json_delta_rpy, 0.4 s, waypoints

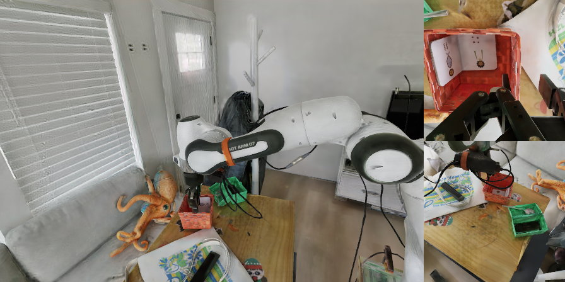R 676 81 129, 3 -1 -100, -43 90 -2, 39. Camera 281 572 635, 49 -79 -37, -86 -51 -6

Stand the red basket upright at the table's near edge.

{"arm": {"position": {"x": 8.8, "y": 0.2, "z": -41.5}, "rotation": {"roll": -0.6, "pitch": 2.7, "yaw": 1.1}}}
